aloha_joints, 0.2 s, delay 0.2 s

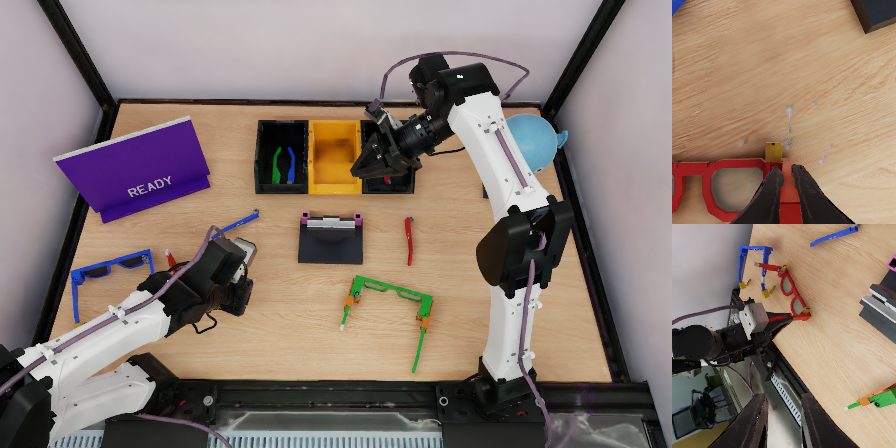R joints 18 118 124 -92 -53 -5, 333 -56 282, -19 78 -59, 33 -52 -79, 18. L joints -36 59 27 -28 -8 -14, 210 174 72, 48 -19 -86, -37 -93 -1, 6. Camera -164 -6 964, 50 -1 -87, 0 -100 1
[-0.635, 1.037, 0.479, -0.490, -0.132, -0.236, 0.06, 0.311, 2.051, 2.170, -1.600, -0.933, -0.081, 0.19]

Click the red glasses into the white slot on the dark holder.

[-0.635, 1.035, 0.479, -0.495, -0.132, -0.229, 0.00, 0.311, 2.051, 2.170, -1.600, -0.933, -0.081, 0.19]
